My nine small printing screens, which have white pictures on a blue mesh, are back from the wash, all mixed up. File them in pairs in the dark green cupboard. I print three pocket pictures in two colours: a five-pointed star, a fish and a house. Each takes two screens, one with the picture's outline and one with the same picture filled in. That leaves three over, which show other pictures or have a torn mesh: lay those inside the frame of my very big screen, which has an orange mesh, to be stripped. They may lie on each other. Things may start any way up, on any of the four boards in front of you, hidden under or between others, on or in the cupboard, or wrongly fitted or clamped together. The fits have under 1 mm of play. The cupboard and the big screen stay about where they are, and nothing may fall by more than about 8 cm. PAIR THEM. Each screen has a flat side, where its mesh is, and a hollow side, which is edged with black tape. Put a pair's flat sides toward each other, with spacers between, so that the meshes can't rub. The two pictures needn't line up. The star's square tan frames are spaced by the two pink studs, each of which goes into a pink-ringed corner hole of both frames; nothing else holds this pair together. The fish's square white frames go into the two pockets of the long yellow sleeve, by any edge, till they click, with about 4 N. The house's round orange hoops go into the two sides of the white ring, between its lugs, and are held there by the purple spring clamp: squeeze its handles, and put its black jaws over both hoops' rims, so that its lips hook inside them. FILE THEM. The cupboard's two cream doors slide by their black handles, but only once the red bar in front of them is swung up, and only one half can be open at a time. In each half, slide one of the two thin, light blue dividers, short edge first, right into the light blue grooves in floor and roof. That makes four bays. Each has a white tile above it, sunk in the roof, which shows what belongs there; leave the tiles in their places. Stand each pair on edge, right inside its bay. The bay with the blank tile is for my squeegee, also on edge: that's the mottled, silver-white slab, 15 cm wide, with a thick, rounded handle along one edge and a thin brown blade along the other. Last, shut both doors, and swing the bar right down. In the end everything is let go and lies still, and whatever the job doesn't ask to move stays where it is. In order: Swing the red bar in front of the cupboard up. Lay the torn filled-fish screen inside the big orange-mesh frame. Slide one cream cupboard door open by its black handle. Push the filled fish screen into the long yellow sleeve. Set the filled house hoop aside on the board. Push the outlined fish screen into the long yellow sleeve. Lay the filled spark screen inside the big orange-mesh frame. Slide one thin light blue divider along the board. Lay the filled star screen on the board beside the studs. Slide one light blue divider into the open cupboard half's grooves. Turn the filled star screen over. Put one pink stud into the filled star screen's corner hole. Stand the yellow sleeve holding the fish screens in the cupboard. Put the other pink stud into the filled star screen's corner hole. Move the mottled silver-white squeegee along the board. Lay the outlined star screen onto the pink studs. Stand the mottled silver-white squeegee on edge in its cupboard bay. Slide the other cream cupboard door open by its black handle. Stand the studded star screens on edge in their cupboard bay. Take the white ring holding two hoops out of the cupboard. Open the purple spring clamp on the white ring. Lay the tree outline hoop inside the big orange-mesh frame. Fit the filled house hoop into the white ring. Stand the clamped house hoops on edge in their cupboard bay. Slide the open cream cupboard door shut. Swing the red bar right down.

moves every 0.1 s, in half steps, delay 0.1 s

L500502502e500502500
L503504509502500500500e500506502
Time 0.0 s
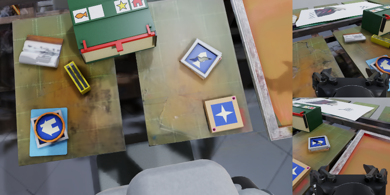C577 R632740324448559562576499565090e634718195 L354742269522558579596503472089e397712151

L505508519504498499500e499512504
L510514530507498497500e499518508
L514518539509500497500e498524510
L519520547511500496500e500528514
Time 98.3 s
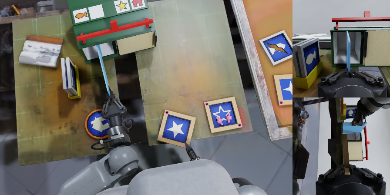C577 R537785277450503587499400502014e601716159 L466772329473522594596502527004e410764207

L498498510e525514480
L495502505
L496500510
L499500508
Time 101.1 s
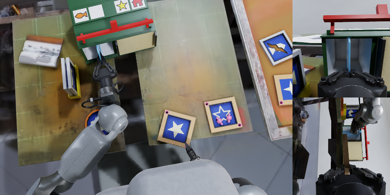C577 R537785277450503587499400502014e601716159 L456772364473522594596502527004e416767226

L491498529
L495498521
L495498517
L496498516
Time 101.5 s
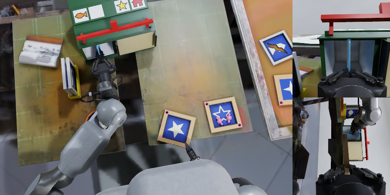C577 R537785277450503587499400502014e601716159 L455772369473522594596502527004e417767229

L496498514
L496498514
L496498514
L496498514e496494516
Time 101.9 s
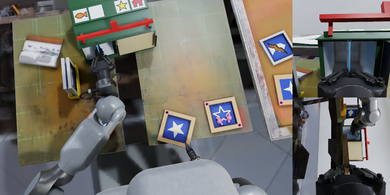C577 R537785277450503587499400502014e601716159 L454772371473522594596502527004e417766230

L496498510e496494514
L497498506
hold
hold
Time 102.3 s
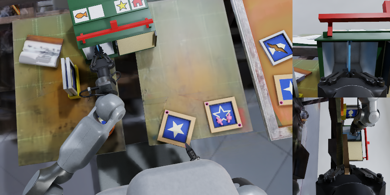C577 R537785277450503587499400502014e601716159 L454772373473522594596502527004e416766232

hold
L499498504
L497498508
L496498510
L496498512
L496498512
L496498510
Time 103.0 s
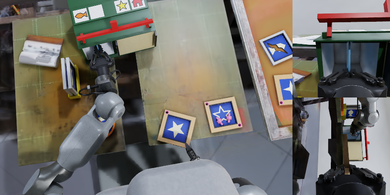C577 R537785277450503587499400503014e601716159 L454772374473522594596502527004e416766233

L496498510
L500500500
L500500500
hold
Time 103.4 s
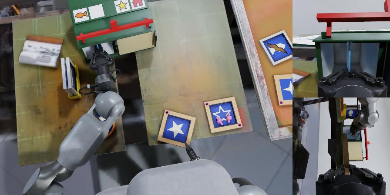C577 R537785277450503587499400503014e601716159 L454772375473522594596502527004e417766233

hold
L500500500500500500514
L500500500500500500513
L500500500500500500510
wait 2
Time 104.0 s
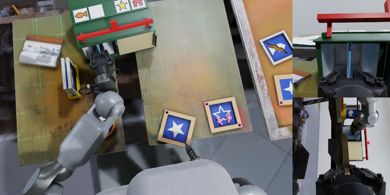C577 R537785277450503587499400503014e601715158 L453772375473521594596502527015e417766233

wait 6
R500480500
R502462498498500500490
R504460499492496501490
R505470497488494502490
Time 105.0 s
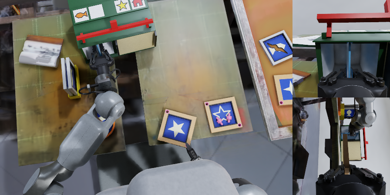C577 R537781277450504587499400504014e602711158 L454772375473521594596502527015e417766233

R509464493479490503490
R512458490471486504490
R514446486465480507490
R515440484456478509490
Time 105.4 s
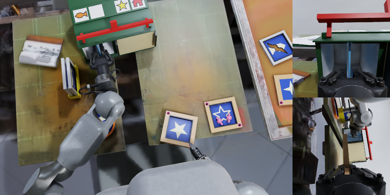C577 R540775276444517581502403523014e609695161 L454772375473522594596502527015e417766233

R509446483453480513490
R501454482453482515490
R499464484453486515490
R496466485455488515490
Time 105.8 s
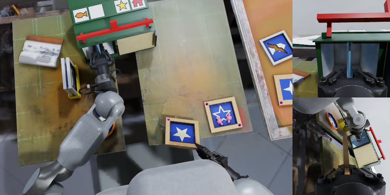C577 R543765274433536565509417555014e620668173 L454772375473522594596502527015e417766233

R494474485457490518490e537406603
R494482485459492518490e535420611
R491490482457492518490
R490488484457494518490
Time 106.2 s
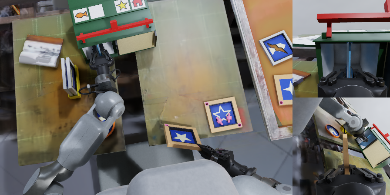C577 R543760272425544550517440578014e626651191 L454772375473522594596502527015e417766233

R488490486459496518490
R488496488459498518490
R488498488456498520490
R492500487456498520490
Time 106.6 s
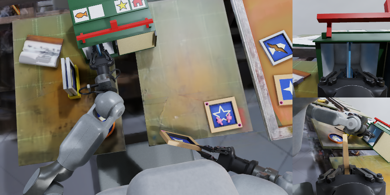C577 R541758270418546535525474593014e629642210 L454772375473522594596502527015e417766233

R492504489456500520490e512496565
R490506488455502519490e515508547
R488506496456506520490
R488508496456506520490
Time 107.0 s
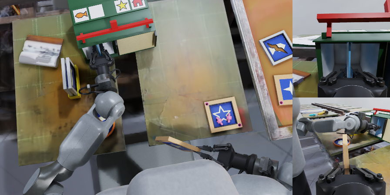C577 R539758269412542523530510595014e632642222 L454772375473522594596502527015e417766233

R487512492454508521490e527536524
R487514494454508521490e530548505
R485510504456512524490
R485514504452514525490
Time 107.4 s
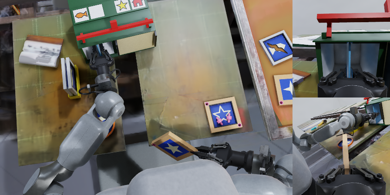C577 R537760268409536517533542585014e636648228 L454772375473522594596502527015e417766233

R484520500452516525490
R484522500454518525490e528562527
R484524498451522527490e527566524
R485524504453524527490
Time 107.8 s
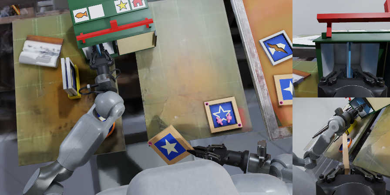C577 R535764269405526519533574559014e641658235 L454772375473522594596502527015e417766233

R487528504458528526490
R489530504460532526490
R490530500463532527490
R490530498470532526490
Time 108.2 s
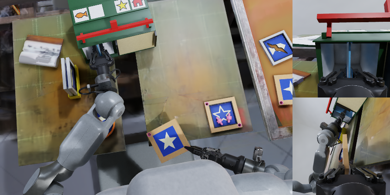C577 R534769272409515537525594523014e644674243 L454772375473522594596502527015e417766233

R494530501476536525490
R496530501478540525490
R494526497484538524490
R493522495491536521490
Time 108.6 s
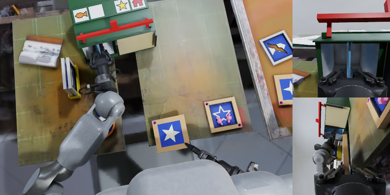C577 R535774276420509559515599506014e645690249 L454772375473522594596502527015e417766233

R496522497495538519490
R496520497499540520490
R504520499500540516490e501584348
R518522503500544512490e496574331
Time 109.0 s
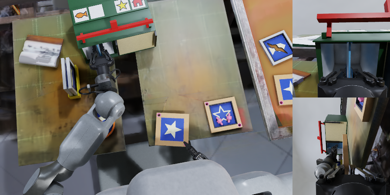C577 R533776277435499576502600503014e643711244 L454772375473522594596502527015e417766233

R526530502499538508490e491556351
R529534498497528504490e490538385
R515536494498512502490
R502530498
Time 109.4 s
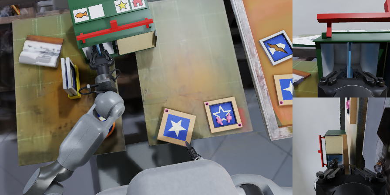C577 R536781278449497586498600502014e642720227 L454772375473522594596502527015e417766233

R500518500
R498504502e497502481
Re499498484
hold
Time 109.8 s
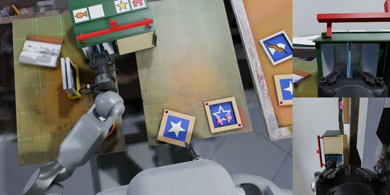C577 R536784277449497586498600503014e641722223 L454772375473522594596502527015e417766233

hold
hold
R500498500500500500524
R500498500500500500524
R500498502500500500519
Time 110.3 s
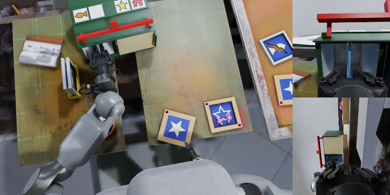C577 R536784277449497586498600503024e641722222 L454772375473522594596502527015e417766233

R500500502500500500506
hold
hold
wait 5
R509500483500500500492 L505500479500500500540
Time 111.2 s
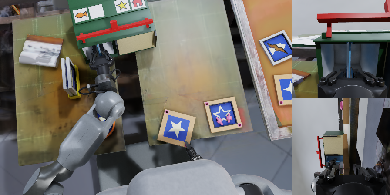C577 R536784278449497586498600503036e641721222 L453772375473522594596502527015e417766232

R519500467500500500492 L513500457500500500540
R527506454498500498494 L520502438500500500532
R530508450e502476460 L523500429500502500514
R524504463499498496500e502472460 L526500427
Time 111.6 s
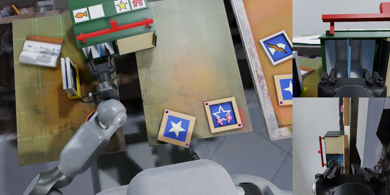C577 R540783271449496586498600503029e641719221 L455772366472522594596502528056e416766227

R522502477499500492500 L523498431
R519490493502498484500 L517498446495504495500e478492472
R518478503506494477500 L508500459489508492500e469484481
R522466512507488467500e518404487 L501494458483514489500
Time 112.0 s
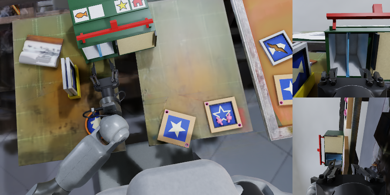C577 R544782268448499585506600505029e643712217 L459773353475526593597501525058e412765219

R530460513508486459500 L496496449478518486500
R544454515510486449500e499342439 L491486430474522486500
R550450516511484445500e489332452 L491486412468526485500e401418462
R551462522511484441500e443338370 L481482402469522491500e388394466
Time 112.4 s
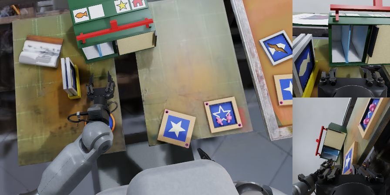C577 R549774272439511579537591516029e641688205 L459775337496550587599492509058e398755210

R548474528511484441500e395372304 L471478402472520498500
R568482547515494440500 L450488415473508502500
R564488557519494444500 L424496429476496508500e428382479
R549490552517488446500e437484425 L415506460482486511500e443400499
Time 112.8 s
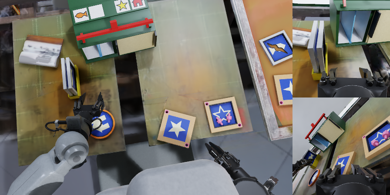C577 R557772278438531572567568530029e628669182 L449775318501567574600494504058e381736204

R541492549515486446500e447494439 L409508488486482514500
R542488553518486448500 L436510498489486508500
R539492551516484450500 L452504507495488507500
R532506539514484452500e476536462 L477500505497494504500e488476512
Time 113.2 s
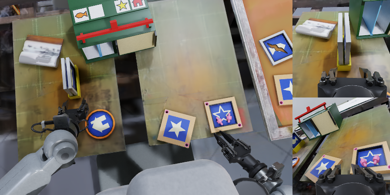C577 R566772287445547569584534543029e620669173 L435776316488573568599502515058e375724205

R525514532513484455500e471560453 L493500503e486470512
R531508537513492466500 L496500501
R520508529510492473500
R508508515507494483500e480550471
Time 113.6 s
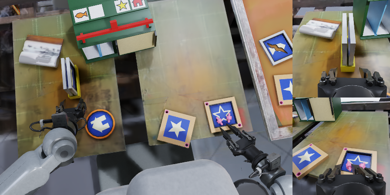C577 R571776292453557567585509552029e617675168 L434776317488573567599502515058e374722206

R502504510504496490500e466560460 Le493482503
R504494513 Le493482503
R499494506
R498496502
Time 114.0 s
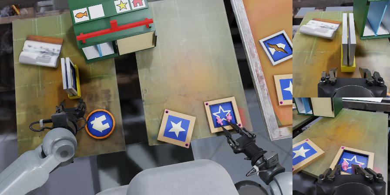C577 R572777294455559568584502554029e615682164 L434776317488573567599502516058e373720207

hold
hold
R496498499
hold
hold
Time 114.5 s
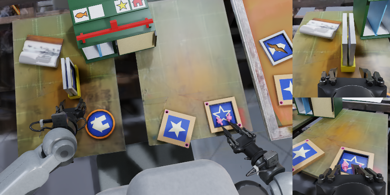C577 R572777294455558568584502554029e615682165 L434776317488573567599502516058e373721207

hold
R493512507500494500500 L498514514
R490522515500490500500 L496526526
R494524513500492500500e511550506 L497524522
R495520509e498550498 L495520517500500498500e498498510
